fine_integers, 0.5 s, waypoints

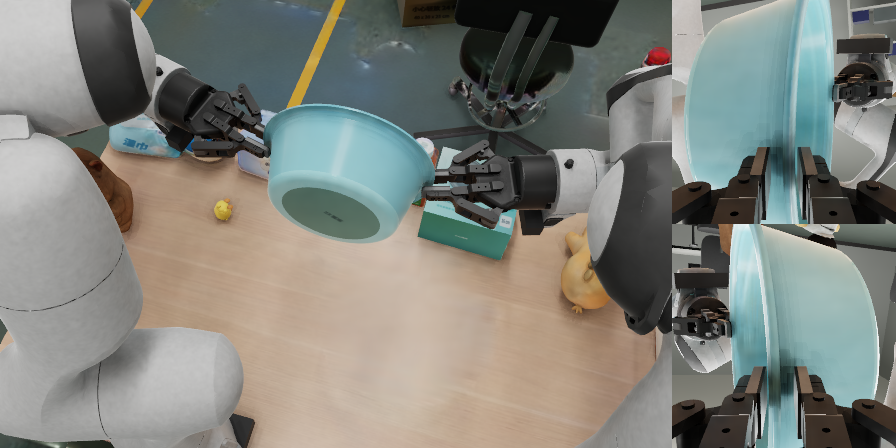R 378 -24 290, -26 96 -5, -96 -26 -9, 15. L 380 228 300, -26 -96 -6, 96 -27 10, 15. Camera -109 -14 968, 49 13 -86, 26 -97 0
37767,-2426,28986,-14743,10223,13072,1480,37954,22796,30040,14889,10245,-13008,1491

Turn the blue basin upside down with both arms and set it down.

37037,-2815,29883,-10345,14094,14407,8,38807,23303,30058,11391,13787,-15169,0
